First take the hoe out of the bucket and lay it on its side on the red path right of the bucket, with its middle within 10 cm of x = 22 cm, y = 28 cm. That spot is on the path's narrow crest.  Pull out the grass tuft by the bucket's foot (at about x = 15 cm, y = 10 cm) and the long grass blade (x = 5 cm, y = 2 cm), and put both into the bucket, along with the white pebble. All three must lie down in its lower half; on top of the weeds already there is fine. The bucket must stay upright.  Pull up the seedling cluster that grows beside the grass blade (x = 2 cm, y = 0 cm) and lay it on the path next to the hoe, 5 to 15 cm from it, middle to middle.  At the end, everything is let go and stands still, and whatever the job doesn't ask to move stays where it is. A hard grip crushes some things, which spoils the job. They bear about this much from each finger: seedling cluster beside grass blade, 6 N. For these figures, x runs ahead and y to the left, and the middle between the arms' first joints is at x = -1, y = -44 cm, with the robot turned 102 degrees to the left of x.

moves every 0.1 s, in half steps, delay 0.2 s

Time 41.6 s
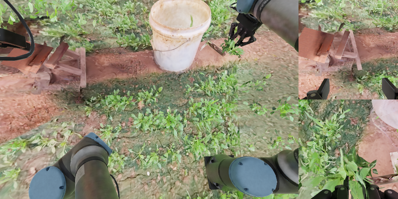C567 R610645392476596487447498585024 L407585325499588547600499503088

R519526583490516510500
R513548561493510507500
R501578526496504502500
R499590514
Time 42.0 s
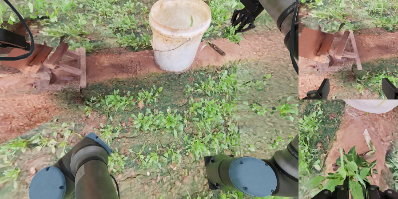C567 R614649409467593484456500590024 L407585325499588547600499503088

R497584500
R497568500
R499550502
R500548500
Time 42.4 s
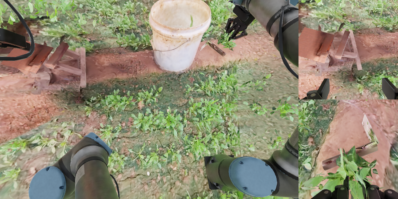C567 R614662411467593484457500590024 L407585325499588547600499503088

R502534501
R504526501
R508518503
R511516505
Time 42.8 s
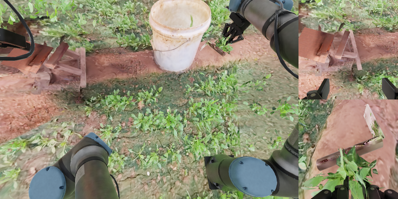C567 R614669411467593484457500590024 L407585325499588547600499503088

R506512505
R503508502
R500506500499500502520
R500506500499500502520
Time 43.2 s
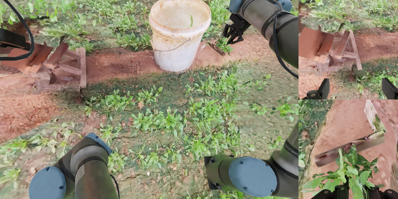C567 R616670412467593484457500590024 L407585325499588547600499503088

R498504499499500502520
R500502500500500500510
hold
hold
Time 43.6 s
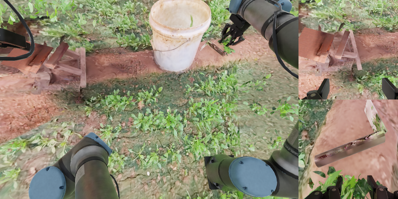C567 R616670412466593484457500590044 L407585325499588547600499503087

hold
hold
hold
hold
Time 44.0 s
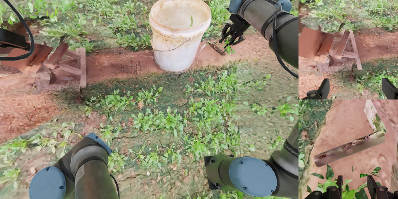C567 R616671412466593484457500590045 L407585325499588547600499503087

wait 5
R511472505
R520444510
R529416511
R528410505502500497500
R529390484509500484500
R527376465515500472500
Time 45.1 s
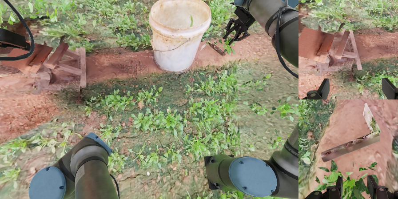C567 R620660413466593483457501590045 L407585325499588547600499503087

R523374450517500466500
R519382452516500467500
R515408462513500475500
R511426471511500481500
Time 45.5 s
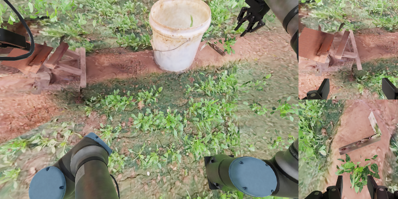C567 R624641407482598490457501590045 L407585325499588547600499503087

R503460485506500492500
R500480493
R498496499
R499496502
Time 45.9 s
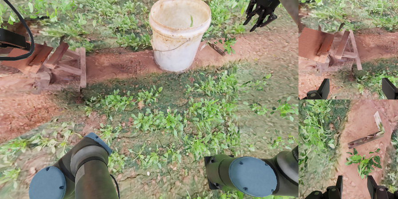C567 R626630402492600496457500590045 L407585325499588547600499503087

R499496502
R499496502
R500496500
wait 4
L521518481493502500460
L542534462487502501460
L574560435477504501460
L587570424473506503460
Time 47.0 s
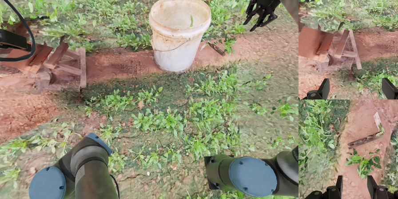C567 R626630402492600496457500590045 L410588322500590544600499502071

L598578415469508502468
L598578415470508503476
L599578414470506503489
L599580414470506503500
